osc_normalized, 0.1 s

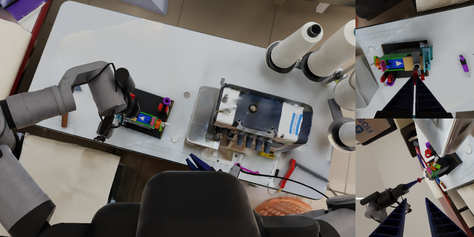R 196 -42 185, 80 58 -12, -34 28 -90, 37. L 356 170 174, -2 1 -100, 42 91 0, 5. Camera 145 -1 1159, 18 0 -98, 0 -100 0

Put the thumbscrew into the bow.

[0.000, 0.000, 0.000, 0.000, 0.000, 0.000, 0.27, 0.001, -0.005, 0.000, 0.002, 0.003, 0.001, 1.00]
